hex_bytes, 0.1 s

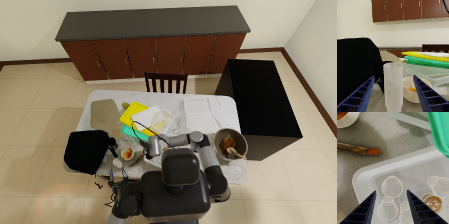R -125 1254 385, -20 97 14, 59 0 81, 55. L -361 1201 257, -24 -26 94, 97 0 25, 70. Camera 1330, 0 85 52, 100 0 0

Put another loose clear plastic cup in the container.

7F680F7F48137FE83E76A800800800800800800522
